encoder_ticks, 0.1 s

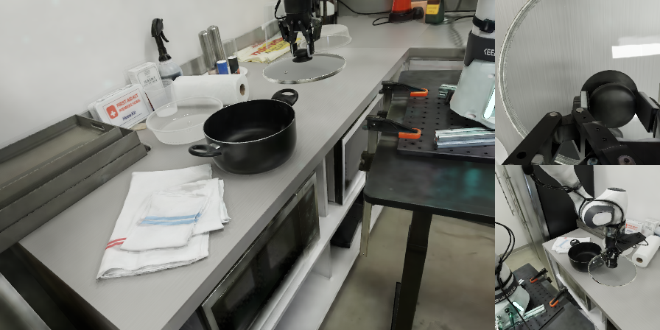R joints -13 15 -12 -137 7 150 -106, 448 -218 189, -1 1 -100, -97 26 2, 46. Camera 117 720 476, 45 -71 -55, -89 -43 -17
1899,2216,1908,492,2126,3759,843,46

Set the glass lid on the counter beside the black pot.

1816,2304,1908,568,2163,3775,728,5
